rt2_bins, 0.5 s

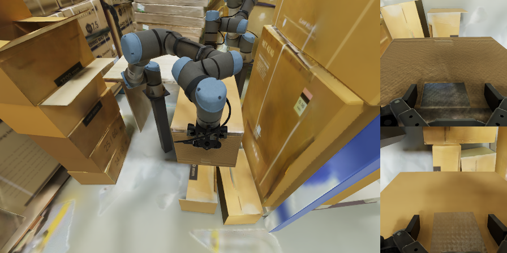R -295 210 219, -23 19 -95, -64 -77 0, 88. L -728 564 221, 24 -19 -95, 64 77 1, 88. Camera -1054 850 745, 58 -37 -72, -56 -83 -2

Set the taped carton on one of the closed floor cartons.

0 117 138 26 128 128 128 0 117 138 26 128 128 128 0
